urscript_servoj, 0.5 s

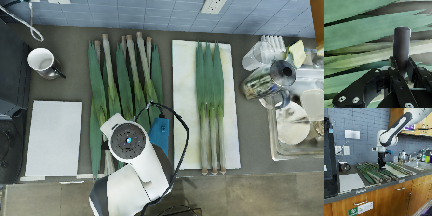R joints -15 5 30 -131 -5 133 -59, 495 132 216, -3 -2 -100, -98 21 2, 21. Camera 489 141 998, 15 -16 -97, -16 -98 14
servoj([-0.2561, 0.0937, 0.5255, -2.2897, -0.0922, 2.3224, -1.0379])
rq_move(193)

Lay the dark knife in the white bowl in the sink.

servoj([-0.3296, -0.0092, 0.4556, -2.3958, -0.0007, 2.3791, -1.2389])
rq_move(255)
